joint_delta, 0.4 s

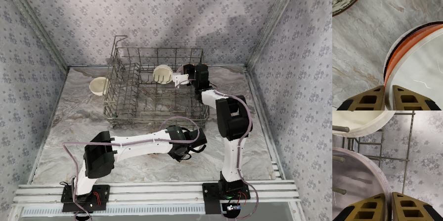R joints 12 121 78 29 -8 -93, 588 -156 153, 90 34 -26, 23 11 97, 7. L joints -74 121 100 -58 -10 -117, 161 -116 79, 22 -12 -97, 69 -68 24, 6. Camera -119 -48 902, 51 0 -86, -2 -100 -1

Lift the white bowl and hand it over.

R500500500500500500493 L499493503497498500494
